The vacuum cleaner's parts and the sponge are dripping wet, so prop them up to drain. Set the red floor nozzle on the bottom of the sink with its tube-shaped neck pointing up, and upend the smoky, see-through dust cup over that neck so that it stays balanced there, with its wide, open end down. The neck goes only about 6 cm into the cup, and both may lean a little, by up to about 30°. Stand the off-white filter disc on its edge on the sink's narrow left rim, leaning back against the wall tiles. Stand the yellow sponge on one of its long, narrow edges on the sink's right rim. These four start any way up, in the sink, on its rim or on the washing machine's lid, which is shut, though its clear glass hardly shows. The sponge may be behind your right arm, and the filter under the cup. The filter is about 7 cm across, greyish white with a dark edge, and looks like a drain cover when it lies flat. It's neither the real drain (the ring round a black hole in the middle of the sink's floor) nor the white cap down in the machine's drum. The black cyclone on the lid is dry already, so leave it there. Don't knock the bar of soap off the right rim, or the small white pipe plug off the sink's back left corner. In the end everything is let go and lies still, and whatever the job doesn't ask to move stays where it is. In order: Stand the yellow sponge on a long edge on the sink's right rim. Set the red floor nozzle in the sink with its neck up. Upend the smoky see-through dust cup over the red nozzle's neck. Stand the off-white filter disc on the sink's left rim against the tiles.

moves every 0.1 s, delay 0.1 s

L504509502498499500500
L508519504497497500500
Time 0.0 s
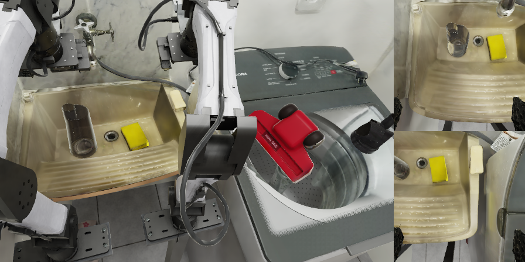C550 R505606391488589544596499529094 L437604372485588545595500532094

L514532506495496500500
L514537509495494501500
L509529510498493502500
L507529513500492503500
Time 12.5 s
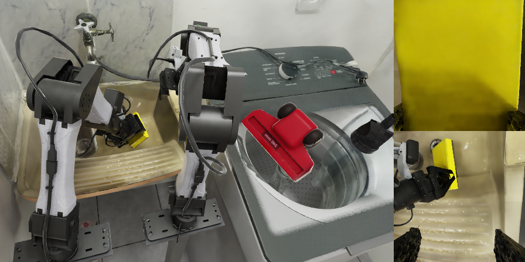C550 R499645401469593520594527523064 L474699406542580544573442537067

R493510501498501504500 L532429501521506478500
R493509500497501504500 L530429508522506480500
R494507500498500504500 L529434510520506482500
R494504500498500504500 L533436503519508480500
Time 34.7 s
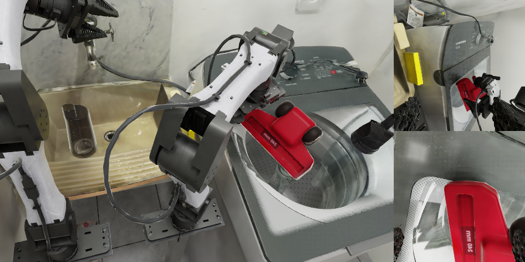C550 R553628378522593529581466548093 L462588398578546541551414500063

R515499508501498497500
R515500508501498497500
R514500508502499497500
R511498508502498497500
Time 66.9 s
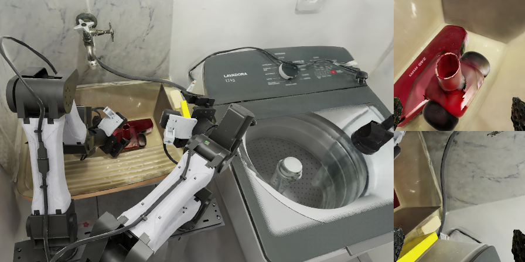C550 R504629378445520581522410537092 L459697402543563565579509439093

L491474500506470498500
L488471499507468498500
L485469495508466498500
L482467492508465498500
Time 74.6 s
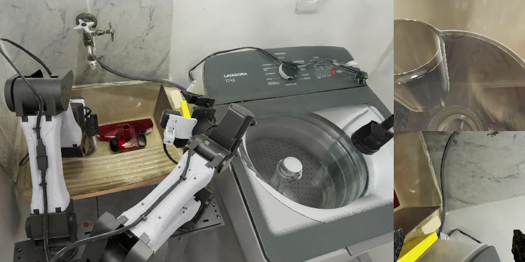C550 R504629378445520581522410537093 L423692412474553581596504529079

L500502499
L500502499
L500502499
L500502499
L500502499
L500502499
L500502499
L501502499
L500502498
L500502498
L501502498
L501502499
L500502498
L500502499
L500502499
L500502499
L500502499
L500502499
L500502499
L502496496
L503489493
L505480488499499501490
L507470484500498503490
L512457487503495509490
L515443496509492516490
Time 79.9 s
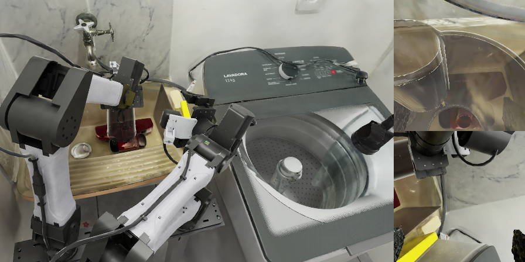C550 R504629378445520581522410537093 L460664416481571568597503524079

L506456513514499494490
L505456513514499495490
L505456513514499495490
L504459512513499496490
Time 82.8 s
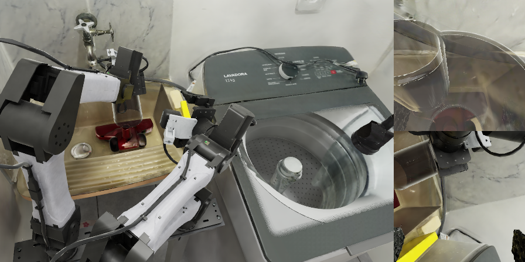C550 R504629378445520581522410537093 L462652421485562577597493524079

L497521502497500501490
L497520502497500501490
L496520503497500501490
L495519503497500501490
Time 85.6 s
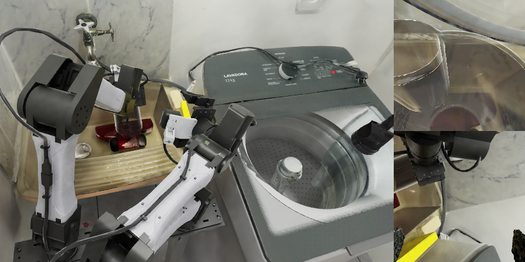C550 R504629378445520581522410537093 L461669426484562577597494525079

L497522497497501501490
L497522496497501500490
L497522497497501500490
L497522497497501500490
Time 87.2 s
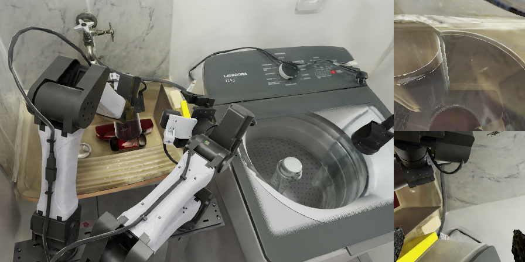C550 R504629378445520581522410537093 L460677426485562577597493525079

hold
hold
hold
L500500500500500500515
L500500500500500500515
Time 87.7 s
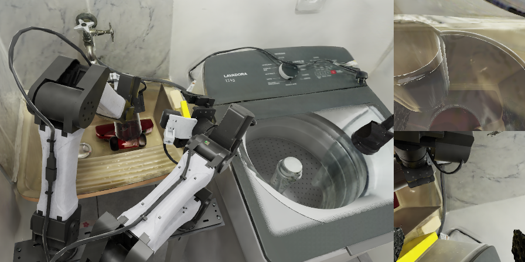C550 R504629378445520581522410537093 L461677426485562577597493525079

L500500500500500500514
hold
hold
hold
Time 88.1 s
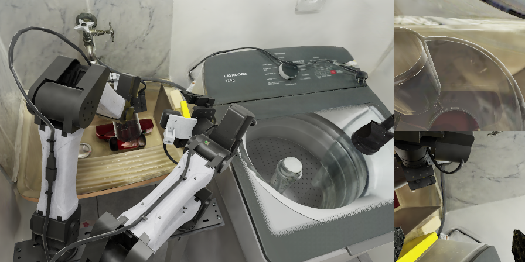C550 R504629378445520581522410537093 L460677426485562577597493525093

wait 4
L500494497
L501487495
L502475490
L503462486
L504446480500501501500
L505438477501501502500
L505461465497504504500
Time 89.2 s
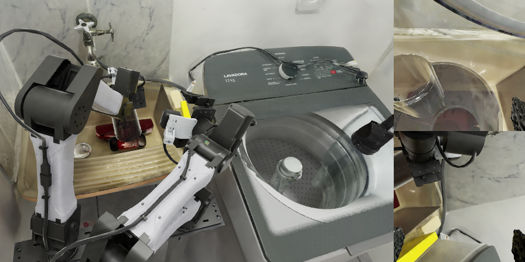C550 R504629378445520581522410537093 L460667424485561578597493525093

L505487454492507506500
L503508447488510507500
L498520451486511505500
L496521457487512502500
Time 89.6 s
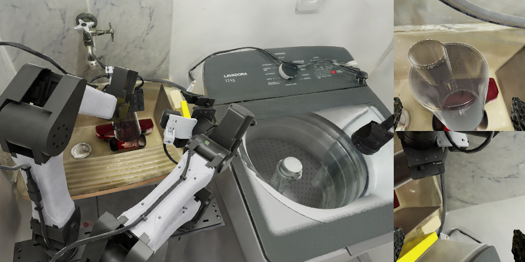C550 R504629378445520581522410537093 L460663412486565575598498519093

L494521463487513499500
L486523471487512497500
L480524478487512495500
L479525482487512494500
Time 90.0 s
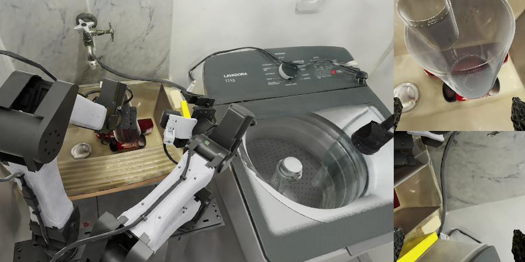C550 R504629378445520581522410537093 L456673401494574567600500510093

L490518486490511495500
L491525488489512496500
L488532489487513496500
L479537490486512495500
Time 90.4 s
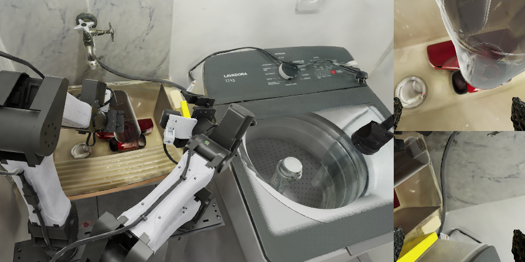C550 R504629378445520581522410537093 L449678399501579561600497503093

L485523494490510496500
L488516502493511496500
L487515507493512496500
L482519506492511496500
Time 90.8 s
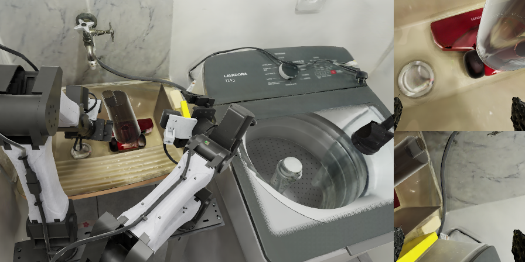C550 R504629378445520581522410537093 L441688397507585552600494497093

L478525502490511497500
L480527500490512498500
L488521501491511498500
L488522500491510499500
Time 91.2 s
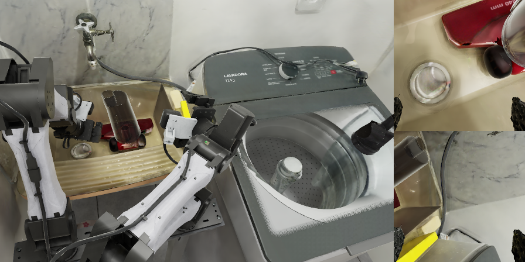C550 R504629378445520581522410537093 L431697400510589545599494491093

L489521500491510500500
L492517500492508499500
L494518497492507499500
L497516497493506500500
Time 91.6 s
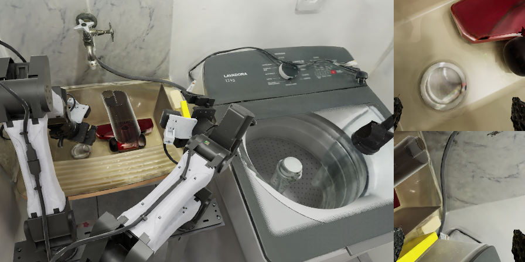C550 R504629378445520581522410537093 L426704402510591540599496484093

L497517498493505500500
L498515497493504500500
L497513498493503501500
L497510498494502501500
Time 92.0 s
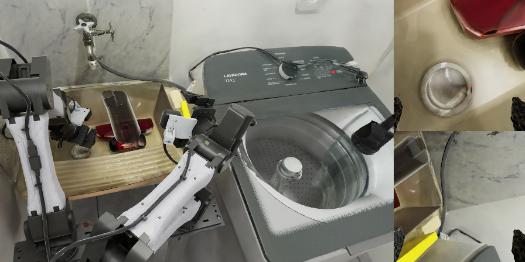C550 R504629378445520581522410537093 L425709402511592537598496480093

L497510497494502501500
L499508495494501501500
L500508496494501501500
L500508497494501501500
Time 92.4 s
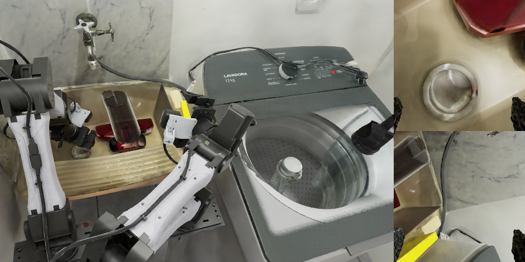C550 R504629378445520581522410537093 L424712403510593535598498478093

L501508498495501501500
L502506497495501501500
L503504496495501500500
L502502497496501500500
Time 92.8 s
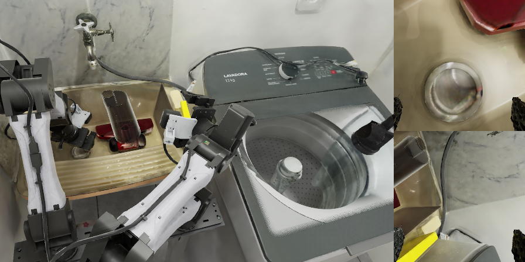C550 R504629378445520581522410537093 L423714403508594534598499478093

L502501498496501499500
L503501497496501499500
L503501498496501499500
L503502496496501499500
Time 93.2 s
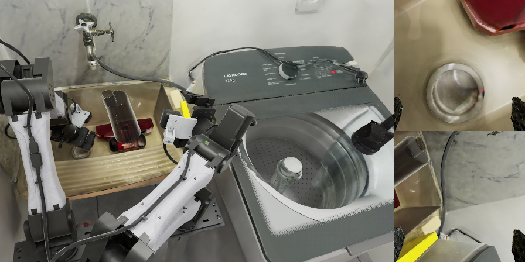C550 R504629378445520581522410537093 L423713404508594534598500478093

L503503494496501499500
L504503494497501499500
L503501497
hold
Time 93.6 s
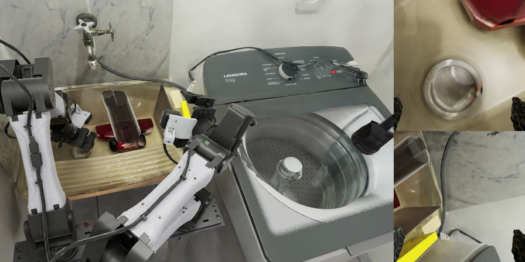C550 R504629378445520581522410537093 L423714402509595530597498478093

hold
L501499502
L500499502
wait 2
L498506501
L497513502499500500500
L495519499
L493521498499499501500
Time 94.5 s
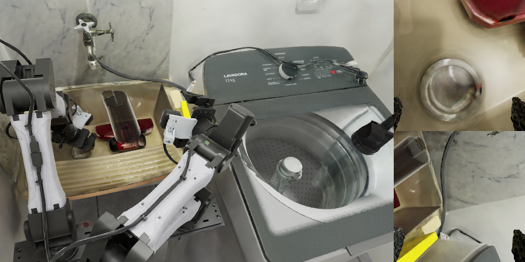C550 R504629378445520581522410537093 L423716402509595529597498477093

L493514498
L493511504
L492508509504499502500
L492508511504499502500
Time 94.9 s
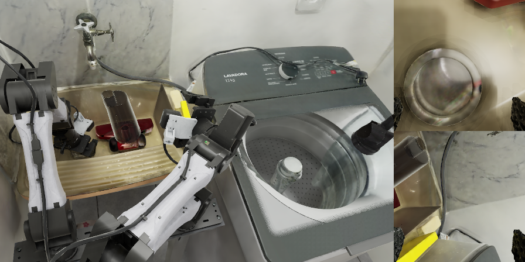C550 R504629378445520581522410537093 L424722400510596525597496476093

L493508510504499502500
L494507509503499502500
L494507508503499502500
L495507506503499502500
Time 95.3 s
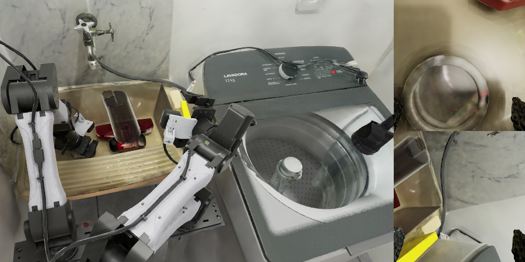C550 R504629378445520581522410537093 L424725401510596525597496476093

L495507505503499501500
L496506504503499501500
L496506502
L497505500502499501495
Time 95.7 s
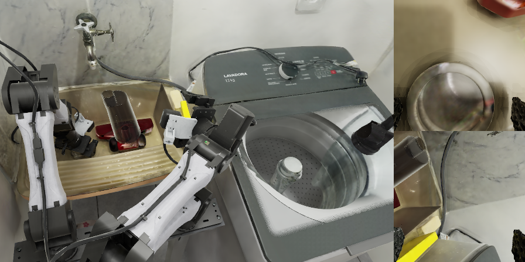C550 R504629378445520581522410537093 L423726402509596527597498476093

L497505499501499500495
L498505499501499500492
L498505498501499500492
L500505498500499500492
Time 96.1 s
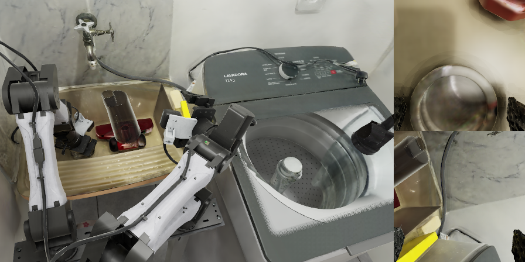C550 R504629378445520581522410537093 L422726403508596528597499477085

L501504497500499499492
L502504495499499499492
L502504494499499498492
L503504494498500498492
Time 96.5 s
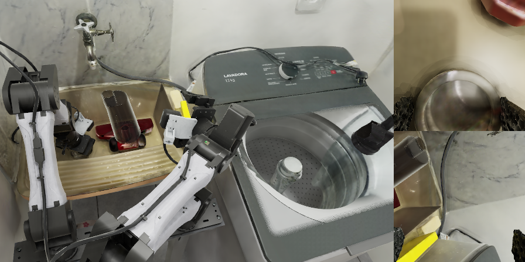C550 R504629378445520581522410537093 L422726404507595530597501477073

L504504493498500498492
L504504493498500498492
L504504492498500498495
L504503493498500498495
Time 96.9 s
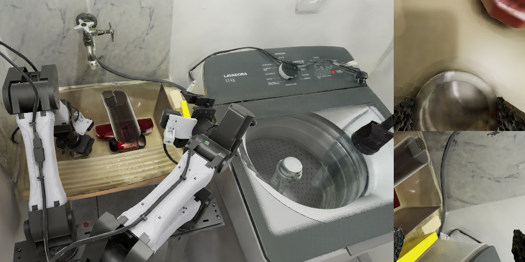C550 R504629378445520581522410537093 L422726405506595530597501477069

L504504493498500498506
L504503493498500498500
L504503493498500498500
L504504493498500498500
L504503493498500498500
L504503493498500498500
L504503493498500498500
L504504492497500498500
L504496493498500498500
L504489493498500498500
L501480491494502503500
L498471490490504508500
L491456485487506514500
L484440486486509519500
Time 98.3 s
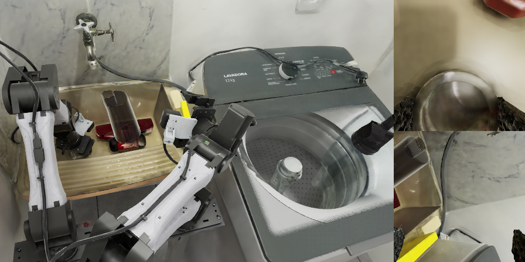C550 R504629378445520581522410537093 L422726401506597525597501476069

L478422488489512523500
L475413484490514525500
L479431489494511519500
L484434480493512519500
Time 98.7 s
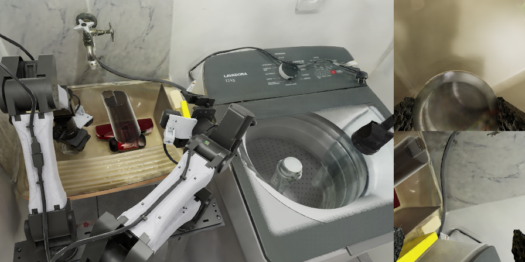C550 R504629378445520581522410537093 L418709398491598515593514465069

L488435470491513520500
L490430466489515523500
L489424472491517525500
L484431476491516526500
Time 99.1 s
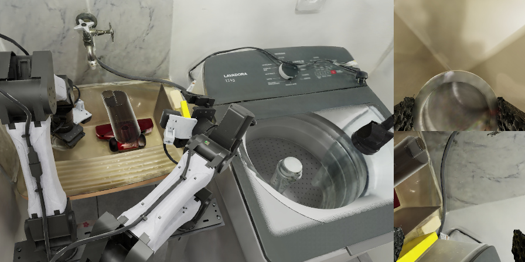C550 R504629378445520581522410537093 L416695391477597510585524453069

L481441472488514526500
L477450470485512526500
L475454470484512527500
L474455471484511527500
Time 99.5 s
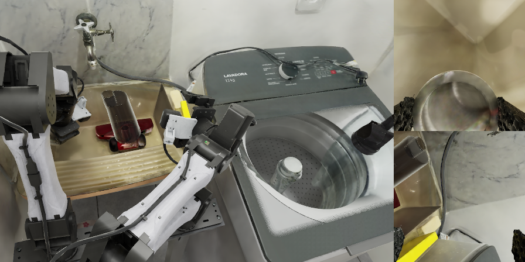C550 R504629378445520581522410537093 L412683385459591505571535438069

L473456473484510527500
L474458476485509527500
L475461479486508525500
L479464483488507522500
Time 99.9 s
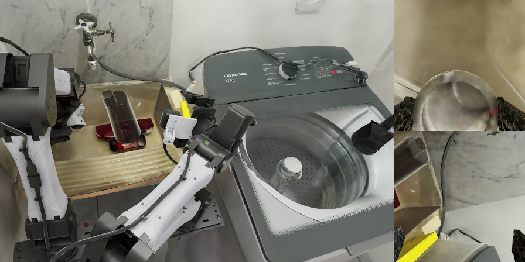C550 R504629378445520581522410537093 L406678379442582496557537427069

L481465486489506521500
L484468488490505520500
L485471488489505519500
L488474489490504517500
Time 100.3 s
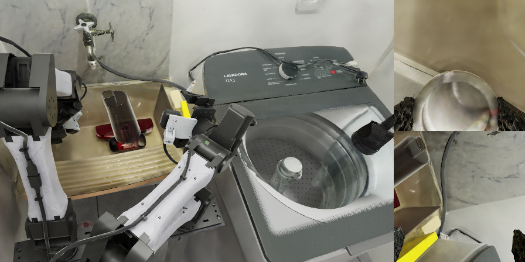C550 R504629378445520581522410537093 L402674377431572492548537421069

L488478488488504518500
L488482487485504519500
L490485488485503518500
L491485489487503517500
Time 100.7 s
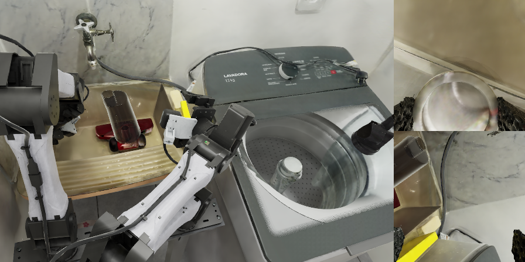C550 R504629378445520581522410537093 L399673375423563489541536416069

L493481492491502514500
L494479494494502511500
L495479495495502509500
L496480495496501508500
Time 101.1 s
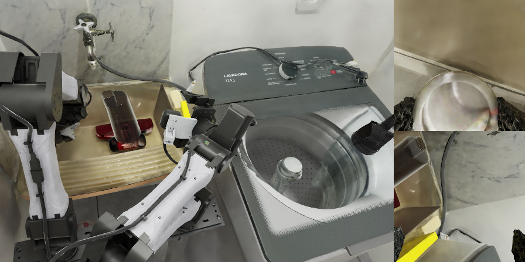C550 R504629378445520581522410537093 L398674374419557486538533414069

L497481495496501508500
L497481495496501507500
L497483497497501506500
L497485499499501505500
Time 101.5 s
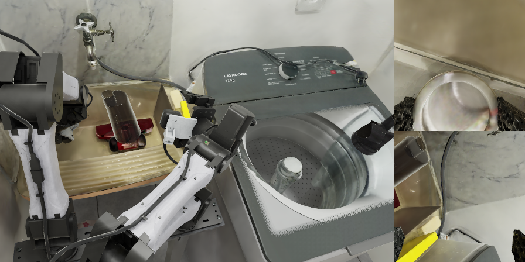C550 R504629378445520581522410537093 L398672373417554485536531412069

L498488501501501503500
L499490503
L499492503
L500494503
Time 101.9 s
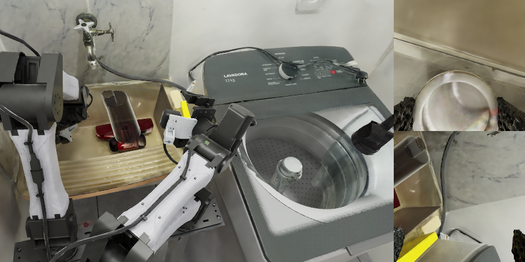C550 R504629378445520581522410537093 L397670372415551484535531411069

L500497502
hold
hold
hold
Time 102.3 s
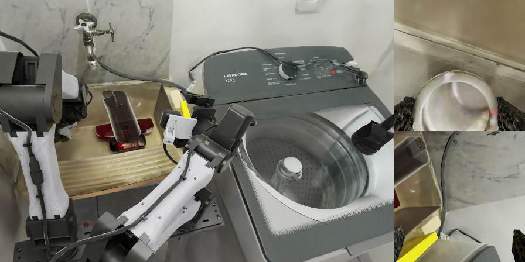C550 R504629378445520581522410537093 L397669373415551485535532412069

L499504501
L497506502
L496508502
L496510502
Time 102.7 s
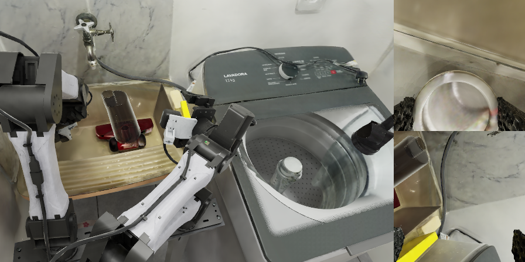C550 R504629378445520581522410537093 L397669373415551485534531411069

L497513501
L498515500
L498517498
L498520497
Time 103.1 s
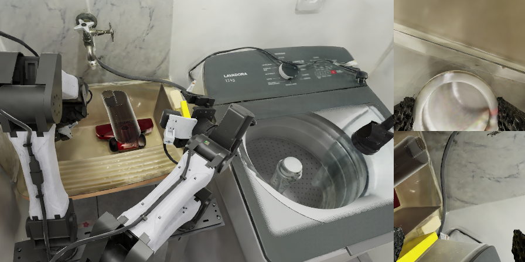C550 R504629378445520581522410537093 L397669374415551487533533412069

L498520496
L498522496
L498524496
L498524495497498500500
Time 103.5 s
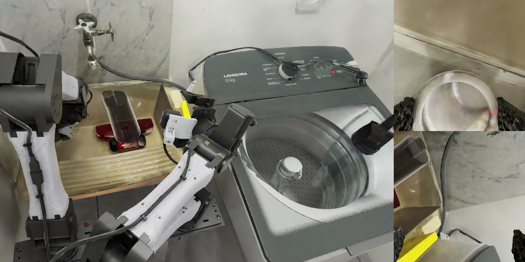C550 R504629378445520581522410537093 L397670375415551488533535412069

L498525495497498500500
L498525495497498500500
L498521496
L498521496
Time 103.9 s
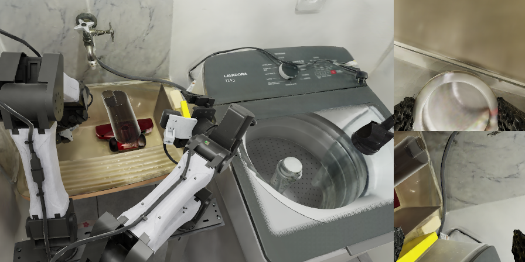C550 R504629378445520581522410537093 L397673374415551487533533411069

L498522496
L498522496
L498520495
L500500500500500500500
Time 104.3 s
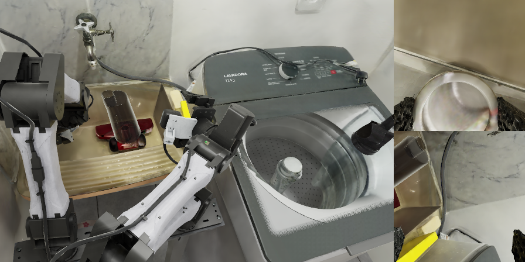C550 R504629378445520581522410537093 L397674375415551487533533411069

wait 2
L499501499
L497501498
L496500498
L495500498
L494501498
L494501498
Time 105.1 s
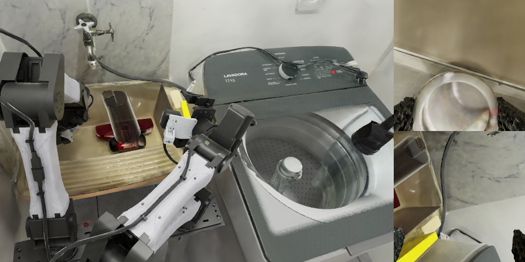C550 R504629378445520581522410537093 L397673375415551487532532411069

L495502498
L496502498
L496502498
L496502498
